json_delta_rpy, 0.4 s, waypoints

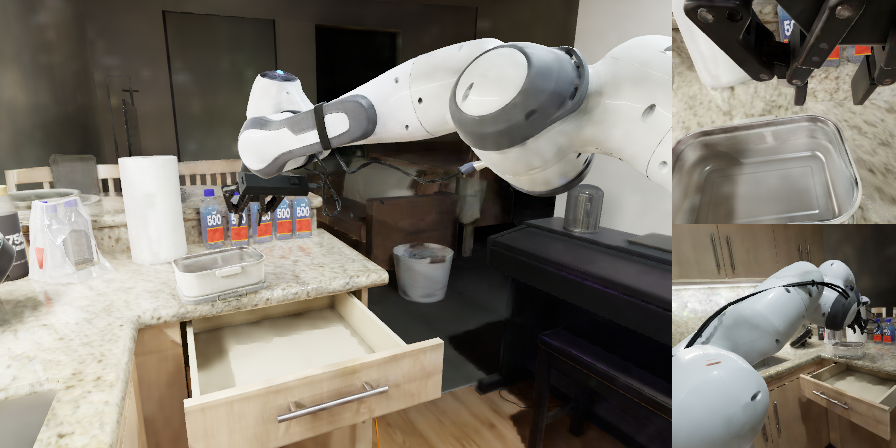R 887 212 151, 50 9 -86, 0 -100 -10, 40. Camera 1 427 358, 87 -43 -24, -45 -89 -1

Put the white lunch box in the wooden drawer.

{"arm": {"position": {"x": -4.3, "y": -17.6, "z": -77.8}, "rotation": {"roll": -0.1, "pitch": 5.3, "yaw": 3.2}}}
